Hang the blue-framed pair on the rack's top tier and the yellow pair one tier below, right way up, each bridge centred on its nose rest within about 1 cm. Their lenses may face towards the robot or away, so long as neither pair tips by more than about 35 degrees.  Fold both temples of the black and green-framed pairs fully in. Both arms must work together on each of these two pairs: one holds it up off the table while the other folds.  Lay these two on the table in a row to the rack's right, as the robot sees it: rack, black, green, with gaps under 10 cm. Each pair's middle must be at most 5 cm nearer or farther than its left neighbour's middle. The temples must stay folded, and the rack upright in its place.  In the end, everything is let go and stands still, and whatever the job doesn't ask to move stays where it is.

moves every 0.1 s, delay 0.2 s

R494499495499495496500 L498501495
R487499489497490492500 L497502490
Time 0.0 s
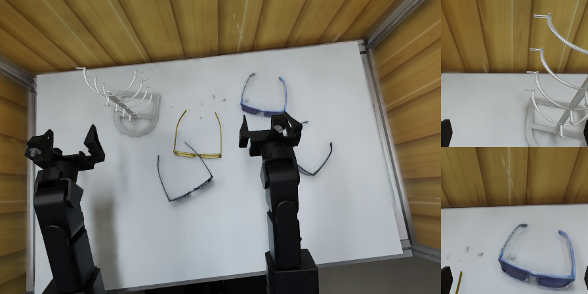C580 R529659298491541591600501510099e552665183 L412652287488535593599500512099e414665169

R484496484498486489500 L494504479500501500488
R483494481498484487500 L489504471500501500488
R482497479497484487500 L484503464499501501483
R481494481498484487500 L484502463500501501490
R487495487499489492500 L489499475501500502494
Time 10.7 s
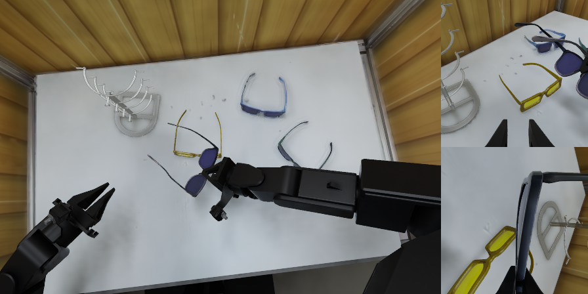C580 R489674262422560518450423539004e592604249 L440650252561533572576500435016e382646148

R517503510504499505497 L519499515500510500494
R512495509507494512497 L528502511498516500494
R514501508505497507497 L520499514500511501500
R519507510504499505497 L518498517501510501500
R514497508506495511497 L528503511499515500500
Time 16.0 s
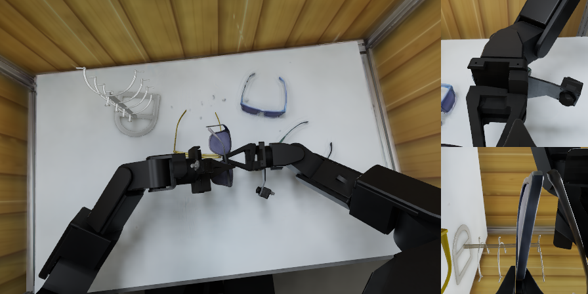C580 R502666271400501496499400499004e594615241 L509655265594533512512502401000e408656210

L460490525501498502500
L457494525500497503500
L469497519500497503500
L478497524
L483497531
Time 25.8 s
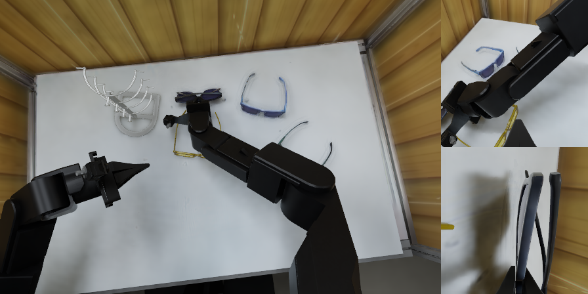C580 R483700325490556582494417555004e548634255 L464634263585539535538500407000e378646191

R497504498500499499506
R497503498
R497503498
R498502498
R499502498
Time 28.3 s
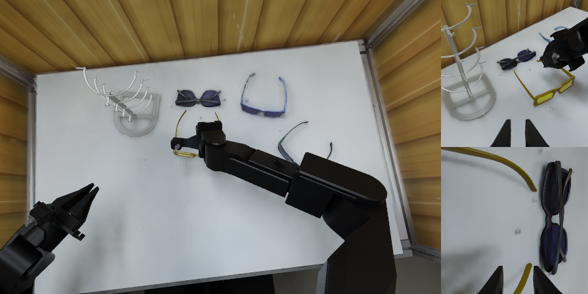C580 R489693298476578557501441581022e571629249 L431646251551538577583501444011e381644143

R509485497493499506500 L482508490500488498505
R513487498493500506505 L482510489499488498505
R511491488487498508505 L473507492502484499500
R511490494492499505500 L481509490500488498500
R514489498492500505505 L482511489499489498500
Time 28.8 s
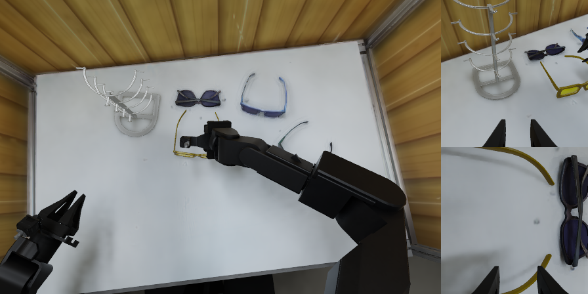C580 R492691293466585539504460591029e578626247 L420650248533536587593502464019e388642131

R510488491488498507505 L473510491501485499500
R512488499493500505500 L478512491500487498500
R515489502493501504505 L480514489499487498507
R513490496489500506505 L473514491500486499507
R514492500492500504500 L476517489499487498505
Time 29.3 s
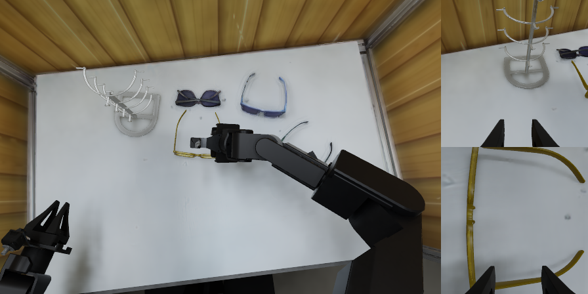C580 R495689286456587521504479598035e583623246 L410652243515534593599502484021e398641121

R517492503493501503505 L480518491498489498500
R514492500492501505500 L482514492499490498500
R513492501493501504500 L484514492498491499500
R513493503494502502500 L487514493498492499500
R510493506 L492510496499495498500
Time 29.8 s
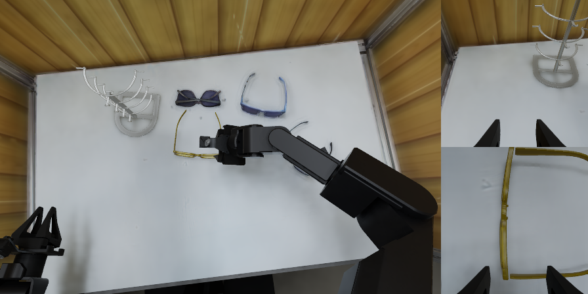C580 R498687280447585503502497600042e586620245 L400655240499533595600501501027e404641117

R510493505498501502505 L496509497499497498500
R510493502496500503505 L497508497
R512493503495501502500 L498508497
R512493503495502502500 L498509498
R511493502496501502500 L499508498
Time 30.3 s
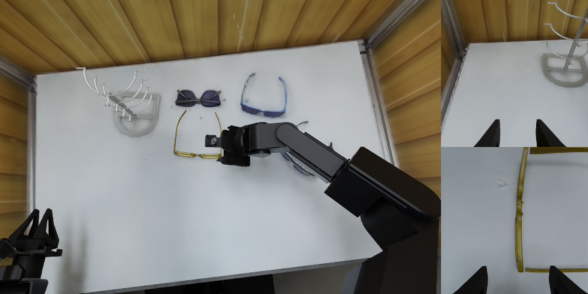C580 R500686278444583495500507600046e588619245 L397656239494533594600501506027e406641116

R510495503497501502500 L499508498
R508495506 L499506499
R507495507 L499504499
R506495506
R506495506
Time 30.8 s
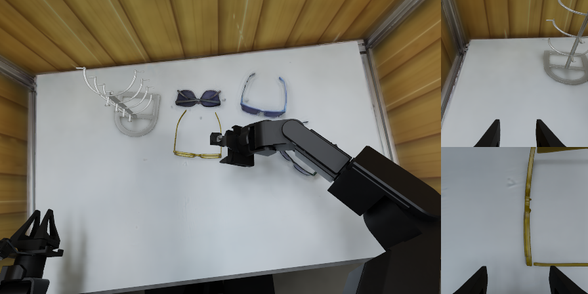C580 R501686276441580490500513599046e589618244 L397658238493534594600500507027e407641116

R506495506
R504496505
R501498502
hold
hold
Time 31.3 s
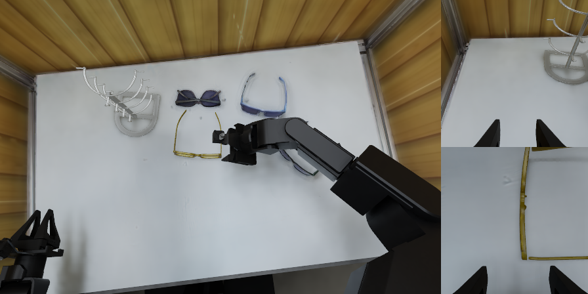C580 R503685278441580491501512599046e589617244 L397658238493534594600500507027e407641116

R494507501
R489515501501499500500
R483524500
R476525496
R479526492498498500500
R486524492
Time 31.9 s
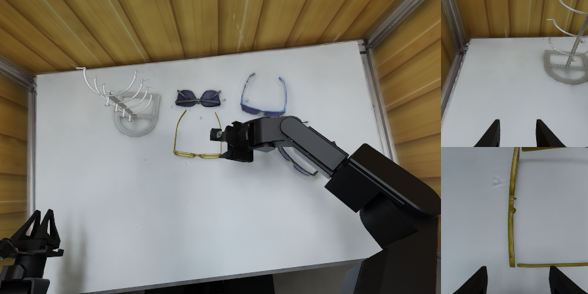C580 R500688280441580493501510600046e587619246 L397658238493534594600500507027e407641116

R492517494
R491514493
R490514492
R489514491
R490513491
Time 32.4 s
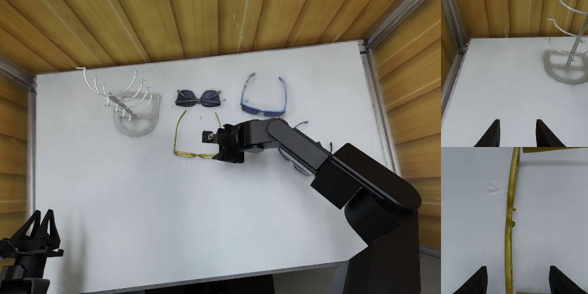C580 R496695280441580492501511599046e581623247 L397658238493534594600500507027e407641116

R491512492499498499500
R492513492
R490512492
R492510493
R494508492
